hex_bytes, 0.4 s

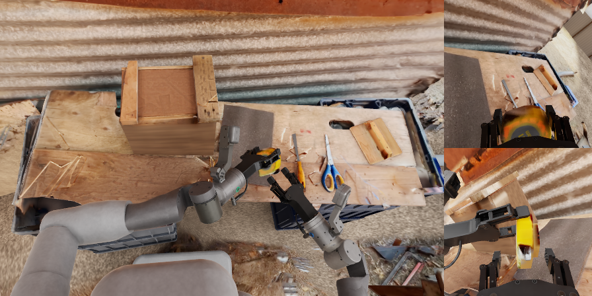R 249 748 250, -59 -1 81, 73 42 54, 63. L 213 730 316, 68 31 66, 65 -68 -34, 63. Camera 889, 11 91 40, 99 -12 0

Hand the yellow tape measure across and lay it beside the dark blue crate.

7BA8539407F98398091D97FE808800800800800B58
